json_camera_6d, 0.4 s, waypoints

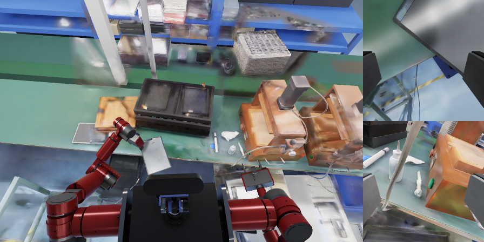R 404 254 1170, -4 -62 79, 94 -29 -17, 78. L -287 151 1277, 14 52 84, 84 38 -38, 78. Camera 1253, 0 -54 -84
{"right": {"position": [0.404, 0.254, 1.170], "rotation": [-0.330, -0.733, -0.595, 0.943, -0.285, -0.172], "gripper": 0.078}, "left": {"position": [-0.287, 0.151, 1.277], "rotation": [0.518, -0.764, 0.384, 0.844, 0.382, -0.377], "gripper": 0.078}}

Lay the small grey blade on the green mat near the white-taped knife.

{"right": {"position": [0.404, 0.254, 1.170], "rotation": [-0.330, -0.733, -0.595, 0.943, -0.285, -0.172], "gripper": 0.077}, "left": {"position": [-0.190, 0.138, 1.338], "rotation": [0.737, -0.635, 0.233, 0.661, 0.603, -0.446], "gripper": 0.078}}
